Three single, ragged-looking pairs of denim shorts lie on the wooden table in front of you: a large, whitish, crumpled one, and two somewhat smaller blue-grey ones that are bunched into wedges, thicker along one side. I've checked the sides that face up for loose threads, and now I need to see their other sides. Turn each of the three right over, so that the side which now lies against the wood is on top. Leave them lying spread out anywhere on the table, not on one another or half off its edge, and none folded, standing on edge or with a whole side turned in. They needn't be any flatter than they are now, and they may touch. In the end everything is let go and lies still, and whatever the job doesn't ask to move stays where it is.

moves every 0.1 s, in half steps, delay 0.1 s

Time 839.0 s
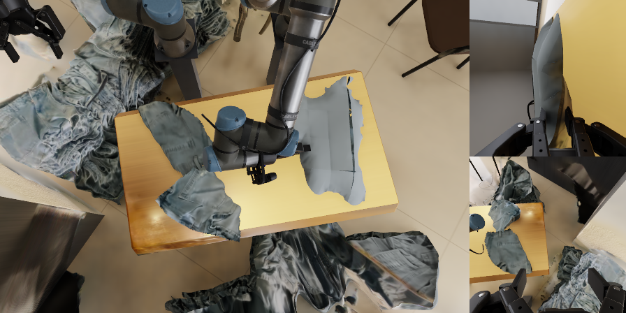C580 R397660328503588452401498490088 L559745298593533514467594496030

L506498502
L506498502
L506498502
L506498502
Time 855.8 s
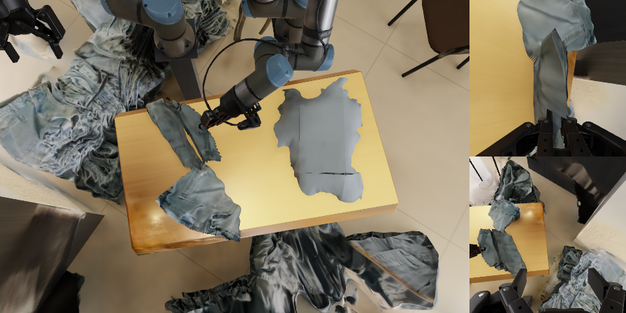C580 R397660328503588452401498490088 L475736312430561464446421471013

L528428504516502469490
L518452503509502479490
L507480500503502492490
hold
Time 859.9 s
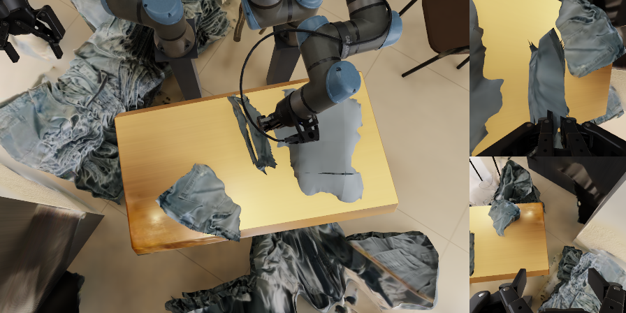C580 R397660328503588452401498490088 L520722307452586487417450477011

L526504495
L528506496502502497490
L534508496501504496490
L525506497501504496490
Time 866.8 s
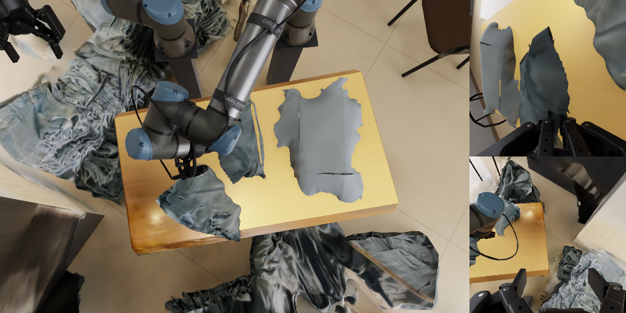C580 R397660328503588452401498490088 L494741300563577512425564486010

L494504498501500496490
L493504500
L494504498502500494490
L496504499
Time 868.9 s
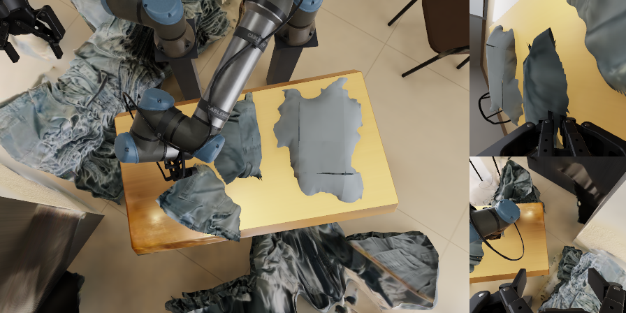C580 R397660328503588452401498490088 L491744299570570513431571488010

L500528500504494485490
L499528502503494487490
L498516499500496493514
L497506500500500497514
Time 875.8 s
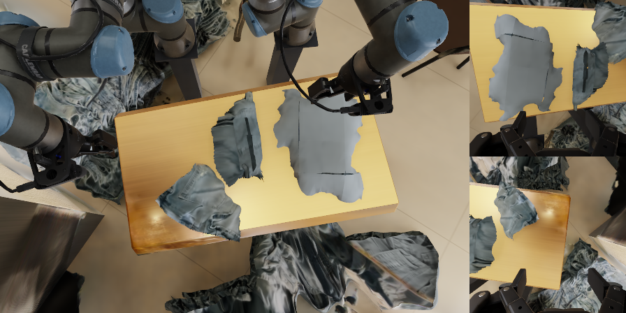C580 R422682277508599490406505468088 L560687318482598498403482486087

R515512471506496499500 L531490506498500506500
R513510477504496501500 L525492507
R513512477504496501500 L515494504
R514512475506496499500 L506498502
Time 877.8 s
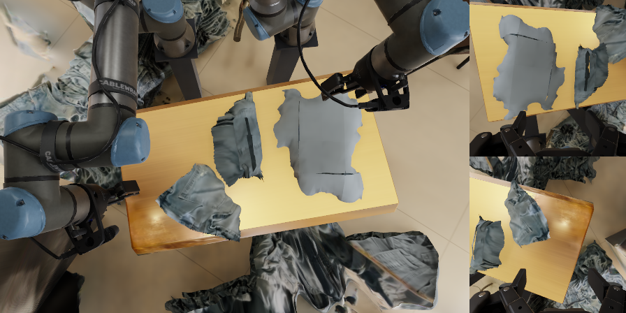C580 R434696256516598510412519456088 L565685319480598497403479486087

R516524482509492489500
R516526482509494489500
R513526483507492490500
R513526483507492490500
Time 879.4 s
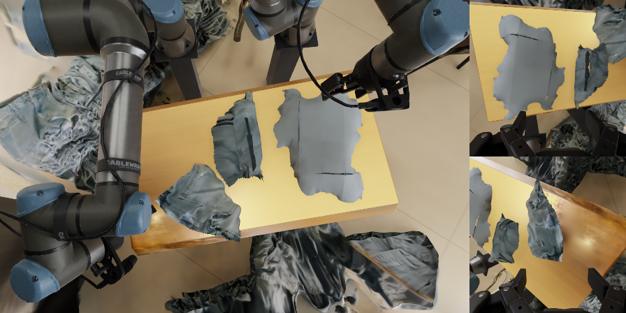C580 R443713246536588532429548449088 L565685319480598497403479486087

R511522489506494492500
R511522489507494490500
R515526484509492489500
R515528484509492489500
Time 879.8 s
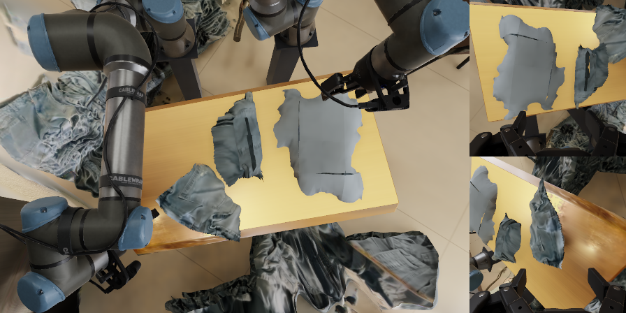C580 R446717243541583538435555448088 L565685319480598497403479486087

R514528485509492489500
R511524489507494490500
R513522490507496490500
R511524489507496490500
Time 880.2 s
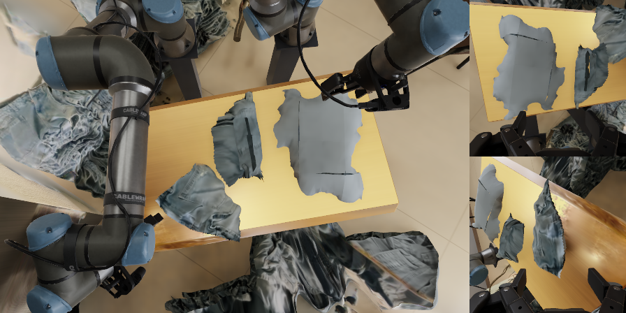C580 R448721241543579543440561448088 L565685319480598497403479486087

R514530488509494489500
R513530490509492489500
R513530490509494489500
R512524491507496490500
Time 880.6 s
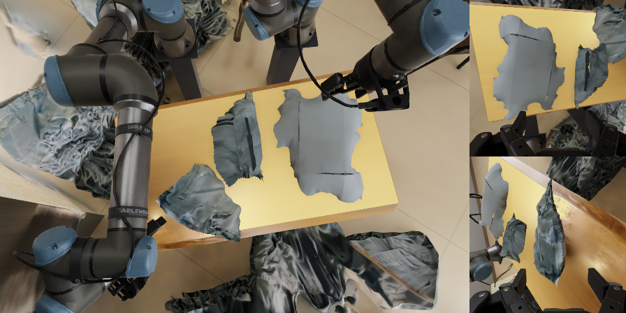C580 R450725239547574548446567449088 L565685319480598497403479486087

R512526494507496490500
R511528496507496490500
R512532497509496489500
R511530499509498489500
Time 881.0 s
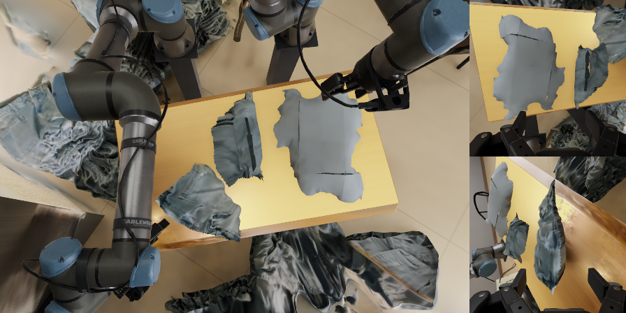C580 R452730238550569553452572451088 L565685319480598497403479486087

R510528500509498492500
R508526499509498492500
R508522499506498492500
R507520500505498494500
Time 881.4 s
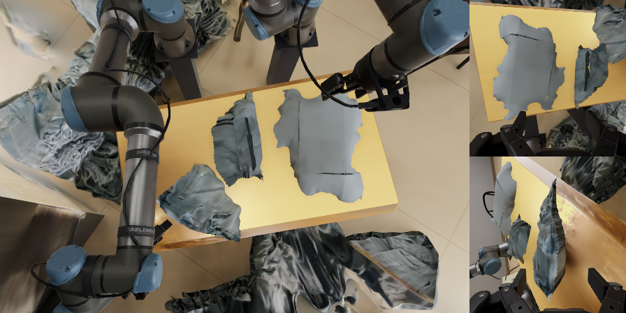C580 R454735238553563557457578454088 L565685319480598497403479486087

R506518505504500495500
R505514504505500496500
R506516505505500496500
R504508501504500495500
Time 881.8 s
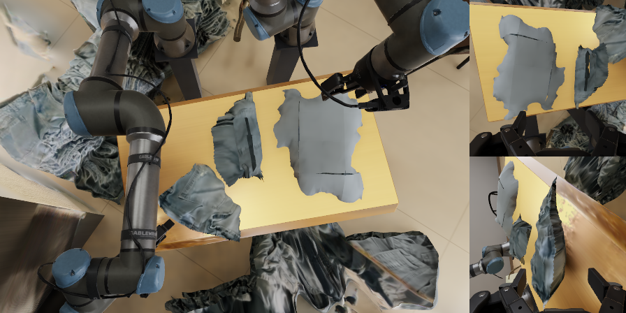C580 R455737239554560559459580456088 L565685319480598497403479486087

R505514504
R504508501502500497500
R503512502
R503504500502500497500
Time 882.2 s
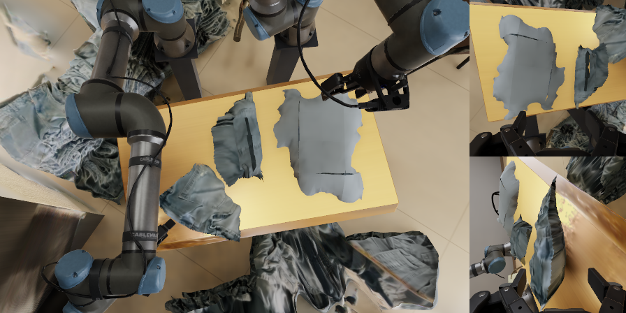C580 R456739239555558560461582458088 L565685319480598497403479486087

R503510502
R504504501
R502508504501500498500
R502500501
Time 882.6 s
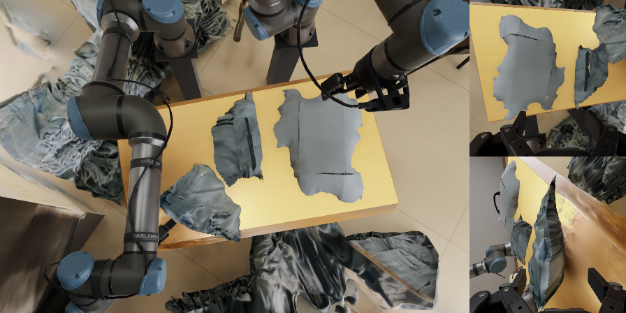C580 R456741240556556561462583459088 L565685319480598497403479486087

R502500501502500497500
R502502501
R502506501
R502508501
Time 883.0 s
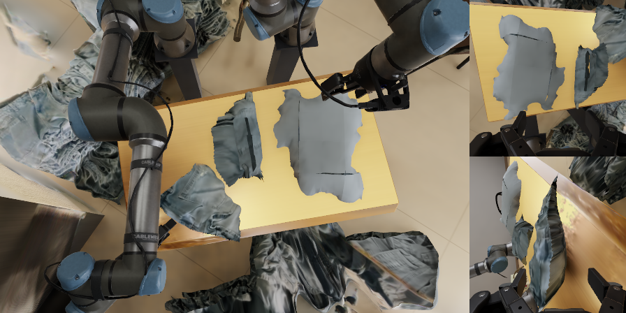C580 R456742240557555562463584460088 L565685319480598497403479486087

R503502500501500498500
R503500500
R503504502
R503508502
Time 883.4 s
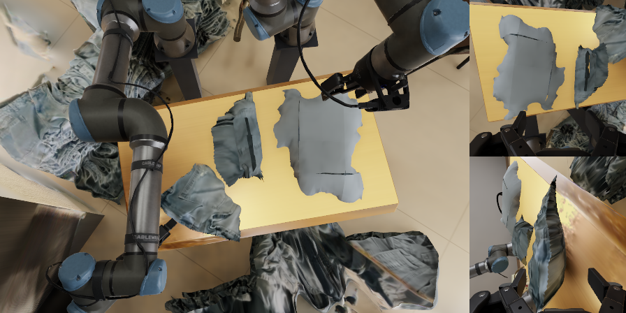C580 R456742240557554562463584461088 L565685319480598497403479486087

R502502501501500498500
hold
hold
R502504501
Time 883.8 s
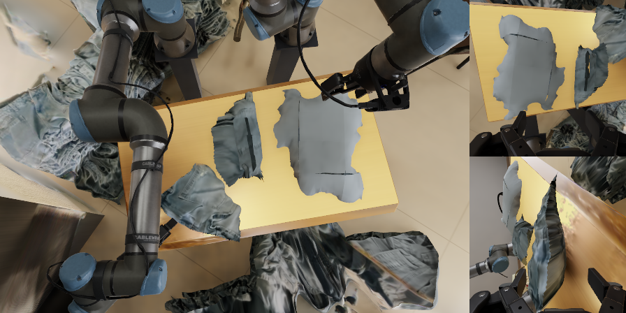C580 R457743240557553563464585461088 L565685319480598497403479486087

hold
hold
R501494498
hold
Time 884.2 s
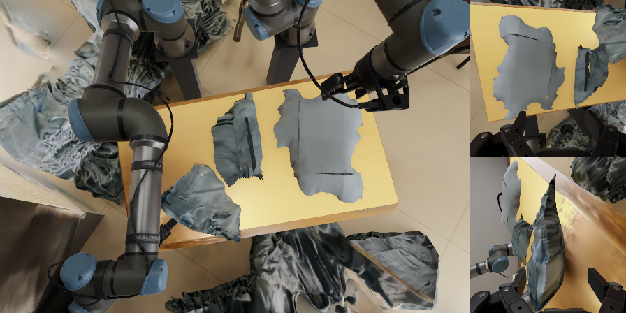C580 R457743240557553562464585461088 L565685319480598497403479486087

hold
R500506500
hold
hold
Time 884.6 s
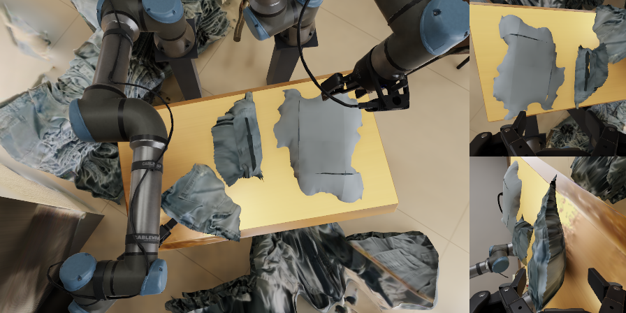C580 R457743240557553562464585461088 L565685319480598497403479486087

hold
hold
R507504508
R513508515
R519508522
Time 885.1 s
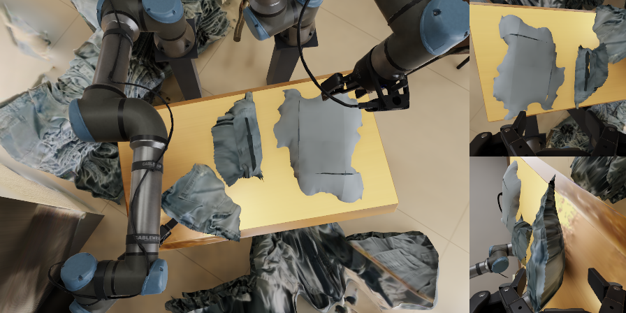C580 R458745241557552563464585462088 L565685319480598497403479486087

R518502516500500497500
R511500511
R511498509
R510498510
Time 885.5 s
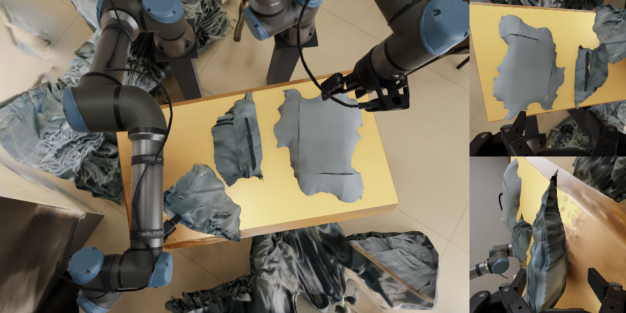C580 R460746244558551563465586462088 L565685319480598497403479486087

R513500513
R511498511501500498500
R510498510
R508498509
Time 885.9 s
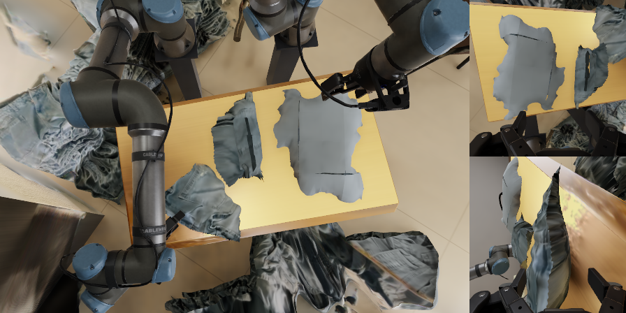C580 R462746246558551563465586463088 L565685319480598497403479486087

R508500509
R508496506
R506496505
R506496505
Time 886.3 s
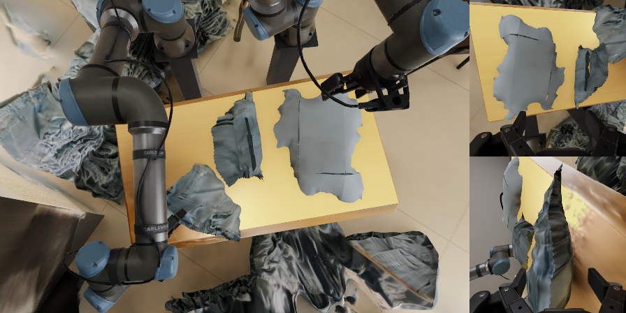C580 R463747247558550564466586463088 L565685319480598497403479486087

R506496505
R506496505
R505496504501500498500
R505496504
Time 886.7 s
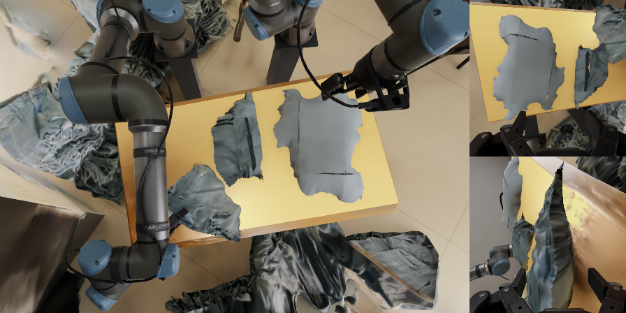C580 R464747248558550564466586463088 L565685319480598497403479486087

R505496504
R505502504
R503498502
R503492502498500499485
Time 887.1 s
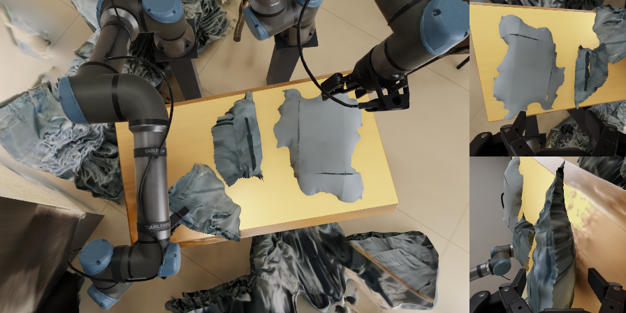C580 R465748249559549564466587464088 L565685319480598497403479486087

R503490502498500499485
R503488502498500499469
R503488502499500502483
R502490501499500502460
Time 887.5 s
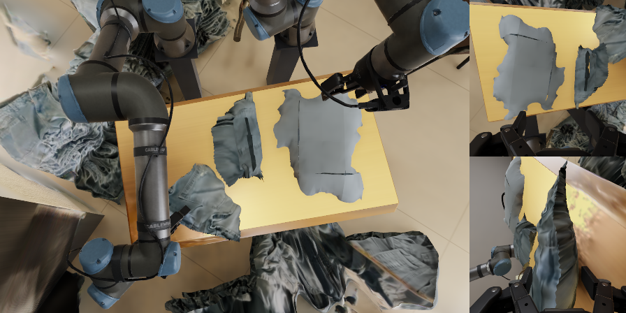C580 R465747250559549564466587464066 L565685319480598497403479486087

R502492501499500502460
R500496500500500500460
R500496500500500500460
R501498498500500500460
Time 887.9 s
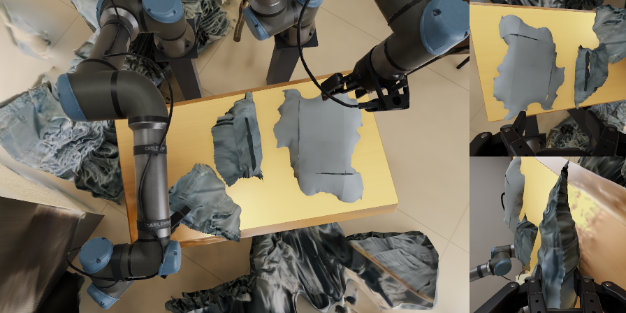C580 R465746250559550564466587464042 L565685319480598497403479486087

R501500498500500500460
R501500498500500500461
R500500500500500500462
R500500500500500500462
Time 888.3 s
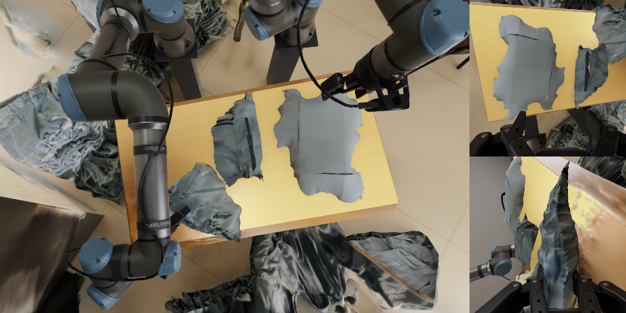C580 R465746250559550564466587464038 L565685319480598497403479486087

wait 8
R498482499495500504490
R495464496491500508490
R491446495485498513490
R488442493483498515466
R482438494477494517470
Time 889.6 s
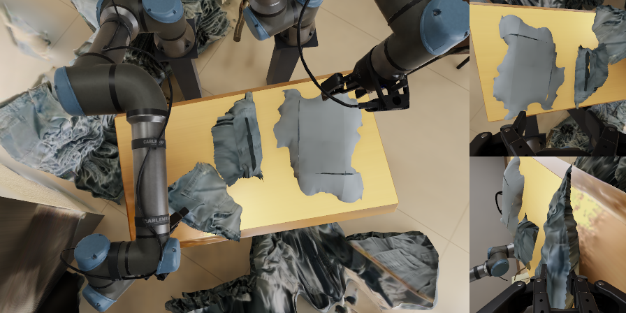C580 R464739249555558560461581457025 L565685319480598497403479486087

R478438493475490519476
R473436492471486521482
R472436491472486524488
R472434491469486524500
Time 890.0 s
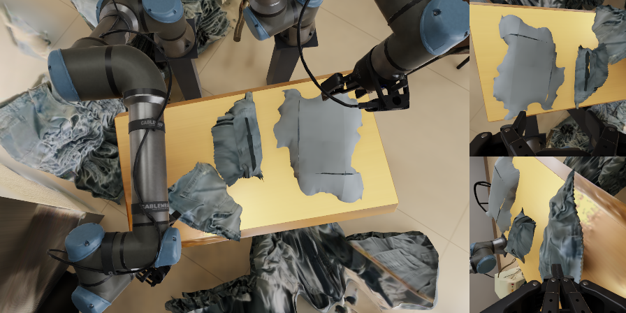C580 R460729247542573553455568442001 L565685319480598497403479486087

R471434492470486525500
R481456495481490515500
R490478497492496507500
hold
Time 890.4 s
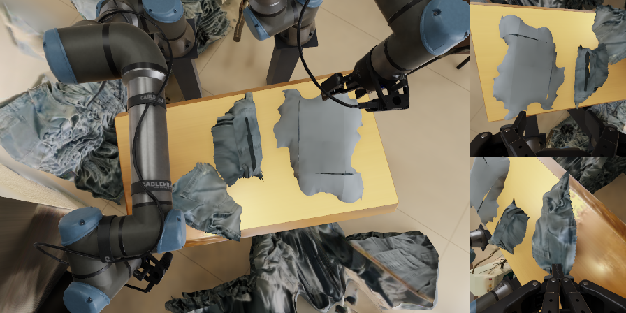C580 R456721246531584545452555431001 L565685319480598497403479486087

hold
hold
hold
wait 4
R502508497504502495540
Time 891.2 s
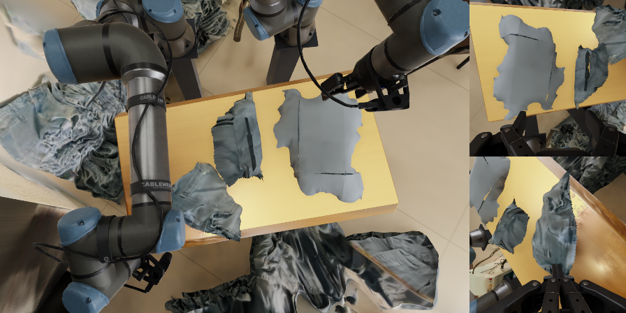C580 R456720246531584545452555431001 L565685319480598497403479486087

R505516494509504492540
R507524490514506488540
R507524488516506489540
R507526488516506489537
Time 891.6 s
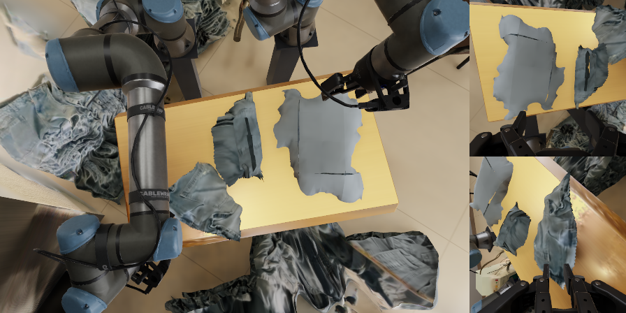C580 R457723245536579549453561436030 L565685319480598497403479486087

R507526488516506489526
R506530492515506487514
R506532495515504487500
R505532496514504488500
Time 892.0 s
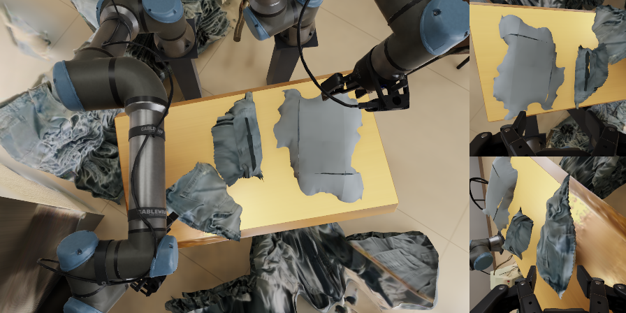C580 R458729243545570556457572445062 L565685319480598497403479486087

R506530499516504489504
R504530501514506488500
R503530502513504490500
R503530502512504491500
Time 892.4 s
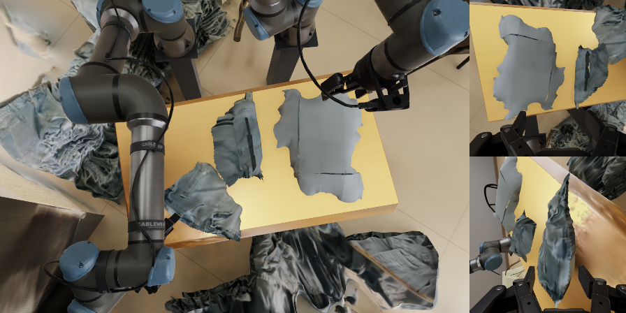C580 R459733243550562560460578452066 L565685319480598497403479486087

R503524502510502493500
R506518505506502495500
R508512509
R510512513
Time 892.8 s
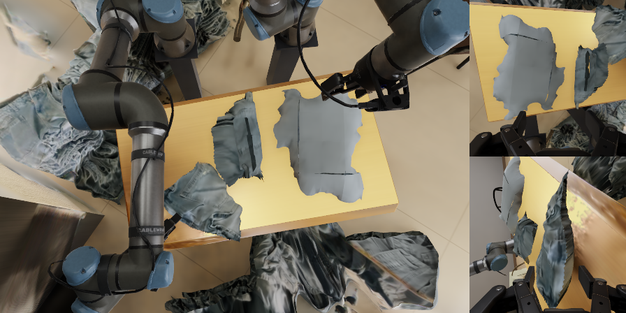C580 R460738244553557563463582457066 L565685319480598497403479486087

R511504511
R513504510
R511502509
R510500507
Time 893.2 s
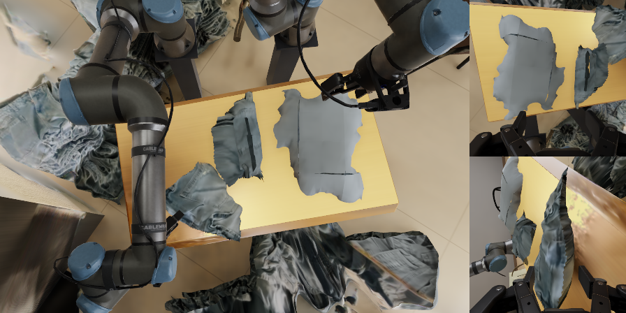C580 R461740246554557563463582457066 L565685319480598497403479486087

R508500506497500500493
R508500506498500499493
R508500506498500499493
R506500505
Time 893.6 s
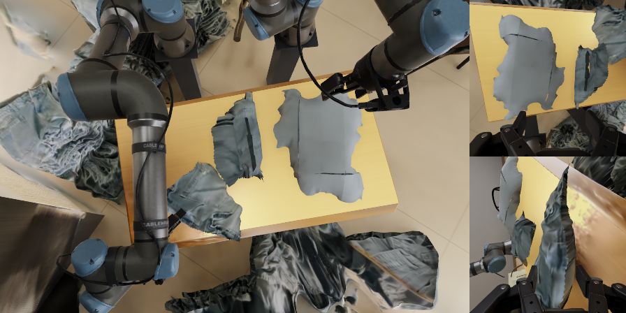C580 R462741247554557562463582457059 L565685319480598497403479486087

R506502505
R506500505
R506498505
R506498505
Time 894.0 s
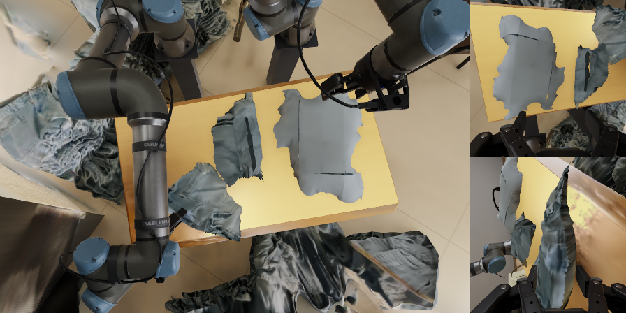C580 R463742248554557562463582457059 L565685319480598497403479486087

R506498505
R506498505
R505498504
R505498504
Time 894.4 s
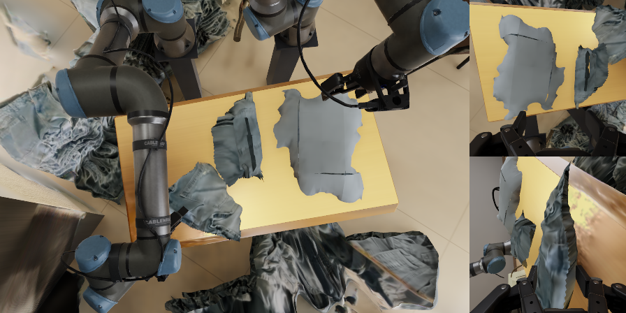C580 R464743248554557562463582457059 L565685319480598497403479486087

R506498502
R506498502499500502490
R506498502499500502490
R505498504500500500490
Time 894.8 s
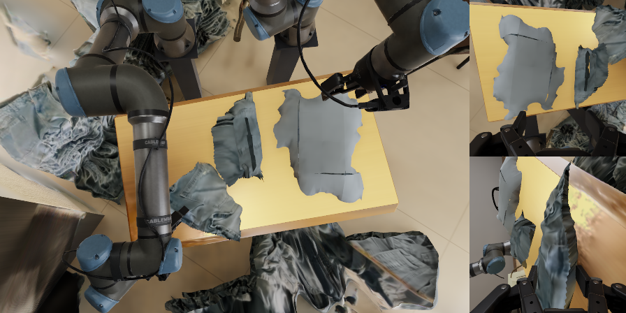C580 R464743249554557562463582457054 L565685319480598497403479486087

R505498504
R505496504500498500460
R503498502499498502460
R502496501499498502460
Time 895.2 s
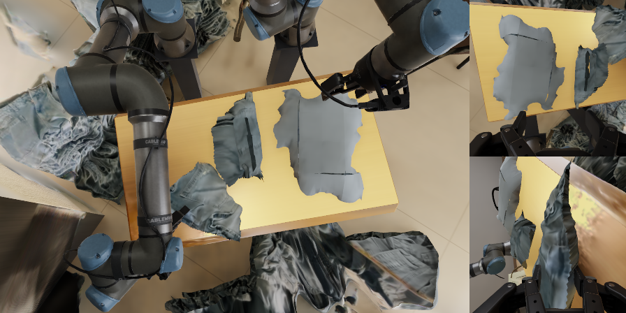C580 R465743249554557562463582457041 L565685319480598497403479486087

R500496500500500500467
R502496501500500500478
R502498501500500500480
R500500500500500500480
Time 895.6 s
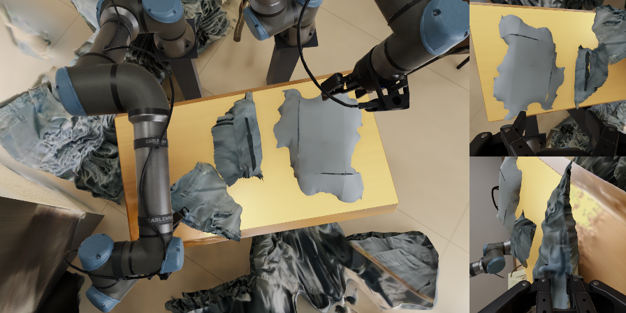C580 R465743249553557563463582457021 L565685319480598497403479486087

R501498498500500500480
hold
hold
hold
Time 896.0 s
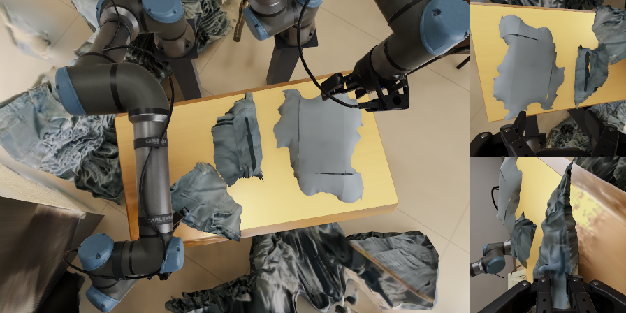C580 R465743249553557562463582457021 L565685319480598497403479486087

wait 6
R496494499496500502490
R490488497494500505490
R484484495492498507490
R480484493492498507490
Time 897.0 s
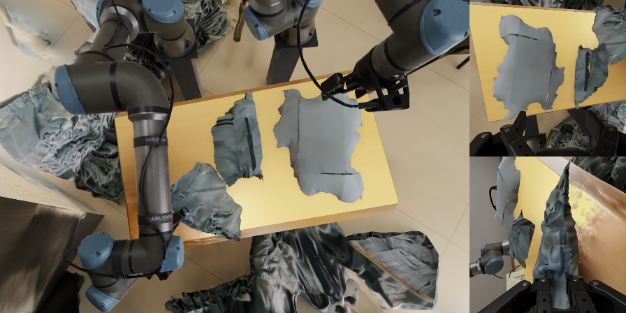C580 R464742249552559561461581455021 L565685319480598497403479486087

R480488493492498504490
R482492494495498504490
R484490495495498504490
R485490493495498504490
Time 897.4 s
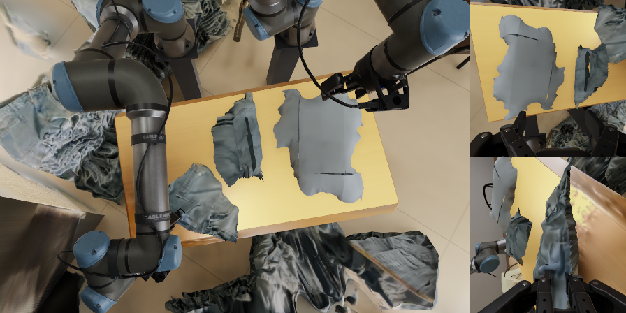C580 R461741248550563560460578452020 L565685319480598497403479486087

R486496495495498504490
R486492495
R486490495496498502490
R488490496
